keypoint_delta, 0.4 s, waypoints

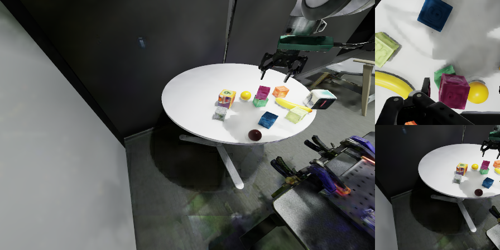R 362 272 512, -4 100 2, -92 -5 38, 88. Camera 455, -6 71 70, 100 8 0

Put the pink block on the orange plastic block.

R521550578503494478519505510
